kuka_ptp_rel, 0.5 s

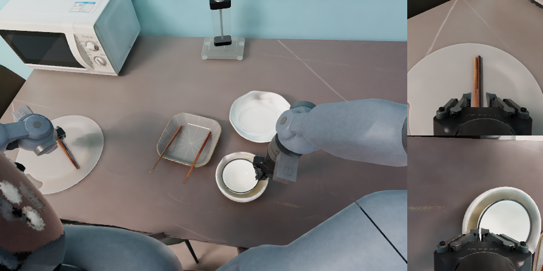R joints -104 -40 39 115 -21 26 -17, 359 -259 68, 5 25 -97, 17 95 26, 4. L joints 131 27 -70 -107 -146 -17 -59, 493 445 55, 40 40 -82, 71 -71 0, 27. Camera 9 -211 858, 53 13 -84, 7 -99 -11

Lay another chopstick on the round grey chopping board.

R: PTP_REL {A1 2.80, A2 -0.13, A3 -1.57, A4 0.49, A5 0.44, A6 1.22, A7 0.26}
R: GRIP(11.0)
L: GRIP(28.0)
